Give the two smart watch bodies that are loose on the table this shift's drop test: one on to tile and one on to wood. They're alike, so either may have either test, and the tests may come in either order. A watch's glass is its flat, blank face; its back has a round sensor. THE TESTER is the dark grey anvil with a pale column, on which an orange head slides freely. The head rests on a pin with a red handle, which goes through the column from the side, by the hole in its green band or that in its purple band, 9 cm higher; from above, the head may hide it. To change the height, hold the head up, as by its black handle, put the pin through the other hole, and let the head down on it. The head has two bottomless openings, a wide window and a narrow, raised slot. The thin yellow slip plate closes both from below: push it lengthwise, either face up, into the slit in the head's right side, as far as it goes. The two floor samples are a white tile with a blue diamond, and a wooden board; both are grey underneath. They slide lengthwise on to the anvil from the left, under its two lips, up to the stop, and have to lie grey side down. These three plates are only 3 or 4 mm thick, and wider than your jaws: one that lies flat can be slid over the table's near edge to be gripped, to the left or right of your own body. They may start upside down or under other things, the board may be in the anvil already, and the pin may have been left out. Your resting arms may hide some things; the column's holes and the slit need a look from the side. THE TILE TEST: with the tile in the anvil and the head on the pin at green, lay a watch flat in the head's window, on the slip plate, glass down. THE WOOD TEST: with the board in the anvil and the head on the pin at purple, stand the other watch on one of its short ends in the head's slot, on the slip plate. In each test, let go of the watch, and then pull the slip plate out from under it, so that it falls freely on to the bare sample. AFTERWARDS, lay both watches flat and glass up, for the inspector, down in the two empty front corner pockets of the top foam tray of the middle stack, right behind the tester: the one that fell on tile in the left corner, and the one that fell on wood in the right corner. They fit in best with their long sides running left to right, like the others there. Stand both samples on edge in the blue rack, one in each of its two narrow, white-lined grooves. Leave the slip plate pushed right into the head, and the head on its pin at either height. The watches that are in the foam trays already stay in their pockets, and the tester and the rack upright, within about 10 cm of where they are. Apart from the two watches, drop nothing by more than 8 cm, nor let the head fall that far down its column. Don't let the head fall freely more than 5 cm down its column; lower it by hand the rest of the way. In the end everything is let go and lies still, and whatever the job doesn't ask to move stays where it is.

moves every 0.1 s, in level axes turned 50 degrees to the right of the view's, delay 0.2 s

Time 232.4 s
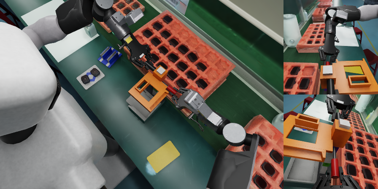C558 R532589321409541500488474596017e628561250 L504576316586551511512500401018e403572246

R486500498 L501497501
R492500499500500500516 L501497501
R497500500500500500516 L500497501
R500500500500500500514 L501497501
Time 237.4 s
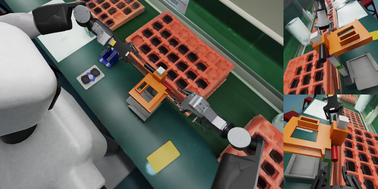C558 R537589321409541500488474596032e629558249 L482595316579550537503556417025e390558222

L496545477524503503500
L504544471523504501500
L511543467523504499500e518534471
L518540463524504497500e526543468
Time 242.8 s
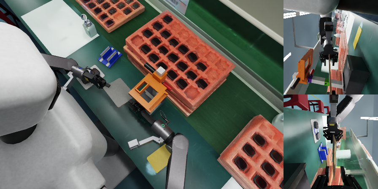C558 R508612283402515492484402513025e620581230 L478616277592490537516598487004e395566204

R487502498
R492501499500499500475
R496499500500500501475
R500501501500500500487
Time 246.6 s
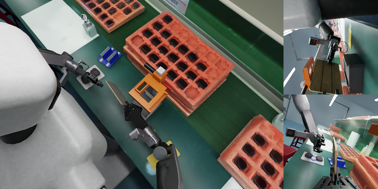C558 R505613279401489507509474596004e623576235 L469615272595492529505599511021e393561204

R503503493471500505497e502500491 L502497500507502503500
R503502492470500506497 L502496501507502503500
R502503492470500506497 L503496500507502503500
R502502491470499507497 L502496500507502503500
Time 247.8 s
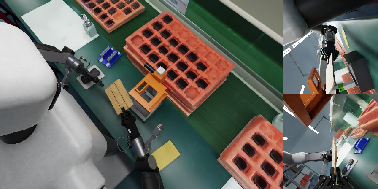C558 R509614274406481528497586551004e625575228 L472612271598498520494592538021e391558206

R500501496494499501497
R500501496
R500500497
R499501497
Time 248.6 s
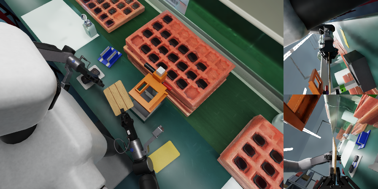C558 R509614272406481529495591541004e625575226 L472612271598498519494591541021e391558206

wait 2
Re498504486
Re494508472
Re490511465
Re488511464
R501502498e485511461
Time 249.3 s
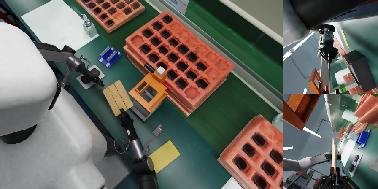C558 R508613273406481528495591542004e623577220 L472612271598498519494591541021e391558206

R501504496e481511458
R503504498e478511457
R505505500e475511457
R505505500e472511458
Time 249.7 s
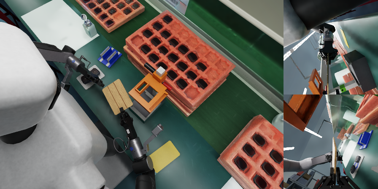C558 R507613272406480528493591542004e618581209 L472612271598498519494591541021e391558206

R505506501e469510460
R505506501e466510462
R505506501e463510464
R505506501e461509466
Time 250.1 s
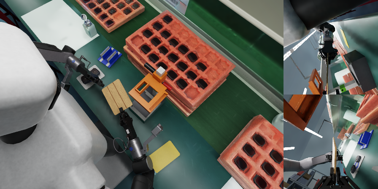C558 R507612272406480527493591542004e610584198 L472612271598498519494591541021e391558206

R505505501
R504505501
R502504498
R501503499
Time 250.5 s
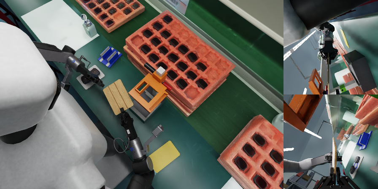C558 R508613273406481529494591541004e602587191 L472612271598498519494591541021e391558206

R501501500
hold
hold
hold
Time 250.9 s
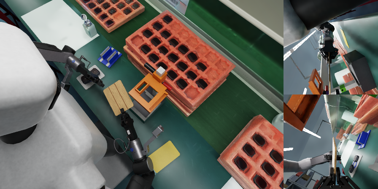C558 R509614272406482529495591541004e600587190 L472612271598498519494591541021e391558206

hold
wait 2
L509499502
L518498505501499500500
L522496506
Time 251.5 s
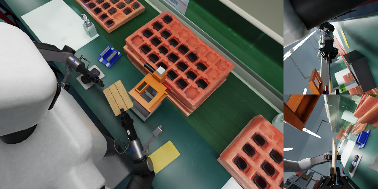C558 R509614272406482529495591541004e600587190 L473612271598499519493591540021e392559206

L521497505
L519498504
L517498503
L510498502501501500479
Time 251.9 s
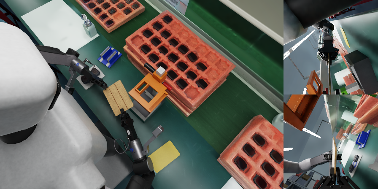C558 R509614272406482529495591541004e600587190 L481612273598498520493591541021e393562205

L504498500501501500479
L500499500500500500489
hold
hold
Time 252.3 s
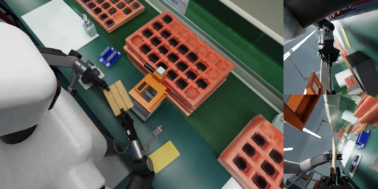C558 R509614272406482529495591541004e600587190 L484611274598498519493591542004e394564205

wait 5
R500501500500500500519
R500501500500500500519
R500501500500500500515
hold
hold
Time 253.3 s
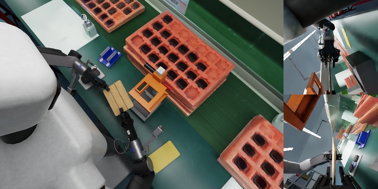C558 R509614272406482529495591541021e600587189 L484611274598498519493591541004e394564205

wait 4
R512502496
R523504493
R536512497498503493526
R542515501498506487526
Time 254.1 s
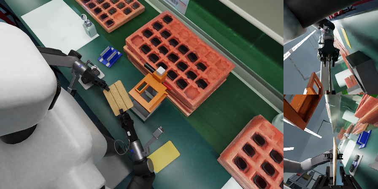C558 R513614271406481528494591541021e602585188 L484611274598498519493591541004e394564205

R542516508499509480517 L494509506495496498497
R540517515498511475500 L488517512490491497497
R539514518498512474500 L480529519483485495497
R538514517498512473500 L474537524478482493497
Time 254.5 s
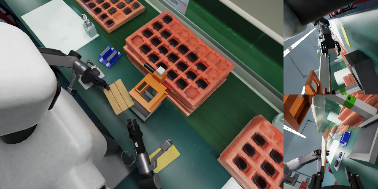C558 R529621275409507540524589538047e608575183 L481614277597497526493593535004e395566204

R537515516499512473500 L476539523478483493497
R537514517499512474500 L480536521480484494497
R537514517498513474500 L497524513489490496497
R537512518499513474500 L511515505496497498497
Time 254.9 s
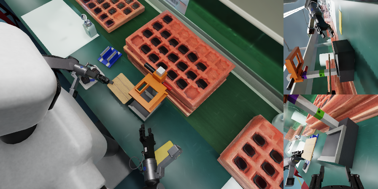C558 R545629283427541555562573528047e609567176 L471628287587500549498600504004e400572202

R536512518499512474500e495500496 L511506502
R536512519499512474500e495507501 L505502501
R535512520499512474500
R534511521499512475500 L502501499
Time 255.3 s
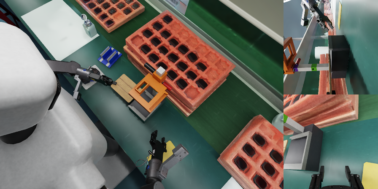C558 R562636290461566564590542512047e606568174 L473631288586500552500600501004e403576201

R530510520500511477500
R528509519500510479500
R519507514499507485500
R512504511500505490500
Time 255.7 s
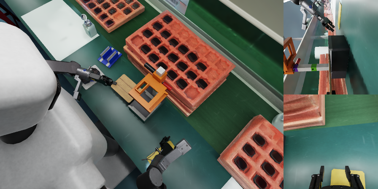C558 R576641297497574567600508495047e603575178 L474631288586500552500600501004e403576201

R505502506500503495500
R501501501
hold
hold
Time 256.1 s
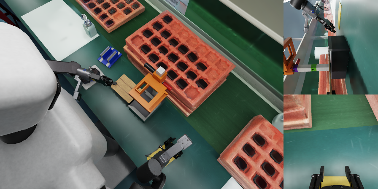C558 R579642300507574566600499491047e600580181 L474631288586500552500600501004e403576201

hold
R503507501 L504500501
R506514503 L507500501501501500497
R505515502 L510500501
R503511502500499500500 L509501502
R500508501 L511502502
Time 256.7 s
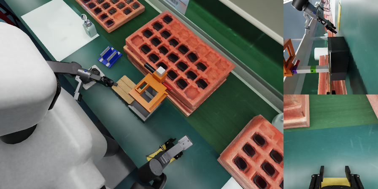C558 R581646301507575566600499490047e600581182 L476632288586500551500600502004e404577202

R500508500 L512501502
R499505500 L518500503
R500504499 L522499503
R498504490499497500500 L528499503
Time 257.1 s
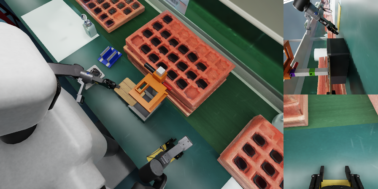C558 R581648302507574567600499491047e601581182 L481633289586500551499600501004e406579202

R495504482499495500500 L531499504
R494505477499493500500 L532499504
R494505476498493500500 L531499504
R495505476498492499500 L523499503
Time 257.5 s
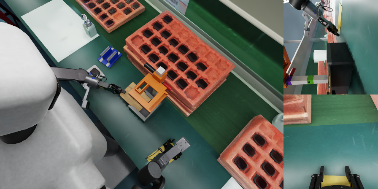C558 R579648298503573568600500497047e604577180 L493633291586500551499600502004e410583202

R494504476498490500500 L516499502
R495504475498489500500 L511499501
R496504475498489499500 L510499501
R496504475498489499500 L506499501
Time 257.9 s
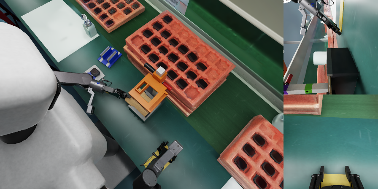C558 R577648290494573568600500509047e609568177 L500633291586500551499600502004e413586202

R497504475498490500500 L502499500
R498504475498490500500 L502499500
R499504476498489499500 L502499500
R500504476499489499500 L502499500
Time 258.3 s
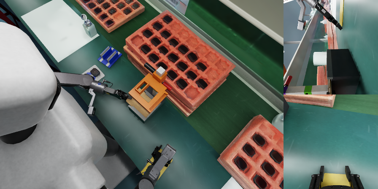C558 R575648282484573566597500524047e614558176 L501633292586500551499600502004e414587202

R501504476499489499500 L502499500
R502504477498490499500 L502499500
R503504478498491499500 L502499500
R501494487499495499500 L502499500
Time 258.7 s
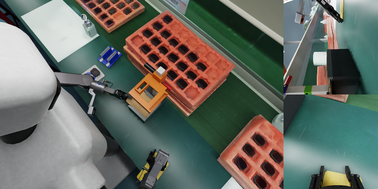C558 R574648274474573563592499538047e618549176 L501633292586500551499600502004e414587202

R500483496e491489487 L502499500
R503479486508501492479e475481471 L502499500
R511482471516503484479 L502499500
R511491451516504482486 L502499500
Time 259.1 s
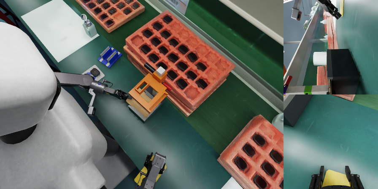C558 R576642272476571566590490542041e612543170 L501633292586500551499600502004e414587202

R512494447517504482500 L502499500
R519496446518508481500 L502499500
R522494446519509479500e405499483 L502499500
R520497446518508480500 L502499500
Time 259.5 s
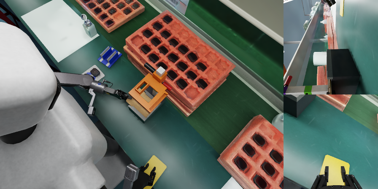C558 R580636254495552585583455533027e584537154 L501633292586500551499600502004e414587202

R516497450517504480500 L502499500
R514500456516503480500e488521503 L502499500
R513501461514503479500e505525503 L502499500
R506506470511501479500 L502499500
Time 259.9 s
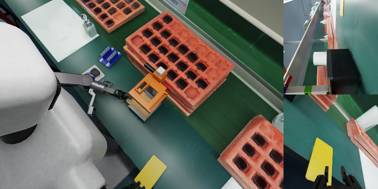C558 R587633234514526596566425511027e562542152 L501633292586500551499600502004e414587202

R503510477508500479500 L502499500
R499516490502500477500e510525506 L502499500
R495523499497499475500e512521505 L502499500
R488526509493497477500 L502499500
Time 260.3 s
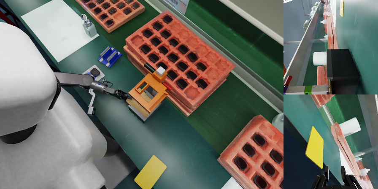C558 R589636224521510597537407501027e562552154 L501633292586500551499600502004e414587202

R487528514491498478500 L502499500
R491520513493500484500e504510503 L502499500
R495513509495501490500e513506502 L502499500
R494506505498498496500 L502499500
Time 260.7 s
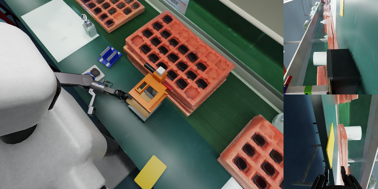C558 R585646228523514596506401513027e563557155 L501633292586500551499600502004e414587202

R497501503 L502499500
L502499500
L502499500
L502499500
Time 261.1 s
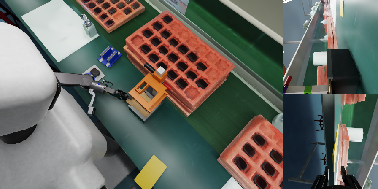C558 R583648230522515597503401514027e565559156 L501633292586500551499600502004e414587202

L502499500
L502499500
L502499500
R494502510500506500500 L502499500500500500519
R487503520500511500500 L502499500500500500519
R490502526501508501500e499507503 L501499500500500500515
R500501524501503501500e518508502
R501501515500499501473
R500499506500500501473
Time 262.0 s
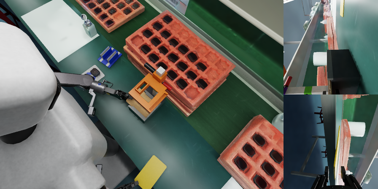C558 R581650237531515594504401515027e563561157 L502632292586500551499600502021e414587202

R500500501500500500485
R500501499500500500495
R500501499500500500495
R500502499
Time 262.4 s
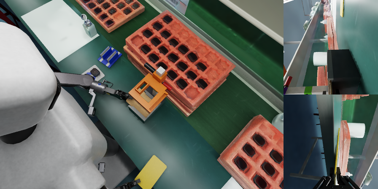C558 R581649239531514594504401514005e566562157 L502632292586500551499600502021e414587202

R500502499 L489500494
L479500488
Re515500500 L468491498492496502540
Re519501501 L463481510484493504540
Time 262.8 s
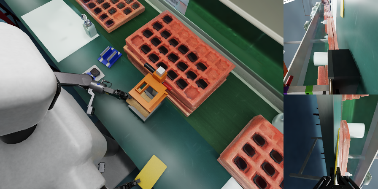C558 R581649239531514594504401514005e567562157 L498632289586499551500600502021e411583200

L462468520480491505537
L462465525477490506518
L466464520477491503508
Re512500501 L468468515478491501500
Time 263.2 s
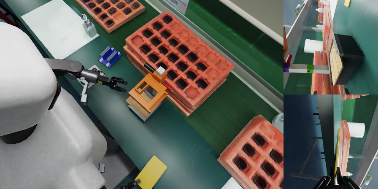C558 R581649239531514594504401513005e571562158 L482623298577521560496596471068e401569197

Re514501501 L472475504479490497500
L474478496481490494500
L477486484481489490500
L478489479482488487500
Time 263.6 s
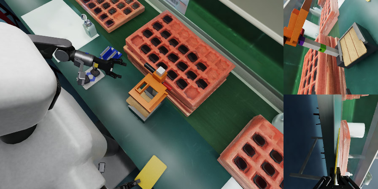C558 R581649239531514594504401514005e573562158 L470611302570536562508581443070e393552195

L479493472483486483500
L479495469485484482500
Re509500501 L478502466485482482500e539496445
Re510500501 L477506466485482483500e545497447
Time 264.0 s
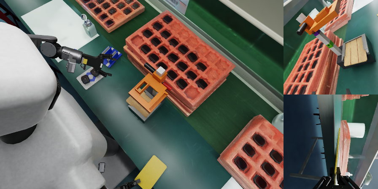C558 R581649239531514594504401514005e574563158 L462607292566536566537560429070e399546180

L475512469486479484500
L474517470486478486500
L473526468486478488500e545494467
L471533468485477490500e552501468
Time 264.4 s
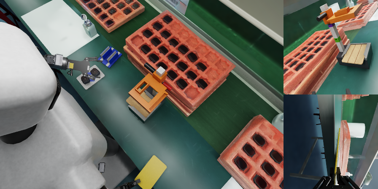C558 R581649239531514594504401514005e575563158 L453611279555536575568533434070e415543163

L467538471486474492500
L468541471486474493500
L470542471486476493500e543508486
L473539473487478494500e545514488
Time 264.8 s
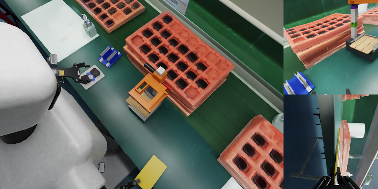C558 R581649239531514594504401514005e575563158 L440626267533547582590512457070e431542154

L478526483491482496500
L486518489494488497500
L493508495498495499500e515507498
L497503498e512506499
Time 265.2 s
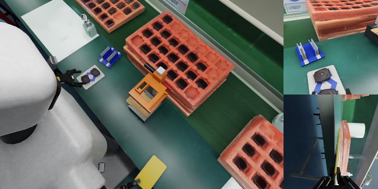C558 R581649239531515594504401514005e576563158 L432638259517557580598501479070e442545150

L497500501
L498501500
hold
hold
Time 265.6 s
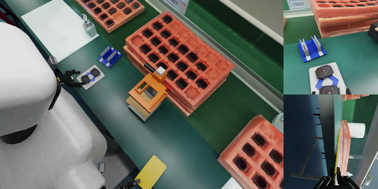C558 R581649239531515594504401514005e576563158 L431639258516557580598501480070e445546150

hold
hold
R500486500503500499495 L500510504
R500473501506500498495 L500519507
R497461513502490496496 L502520508
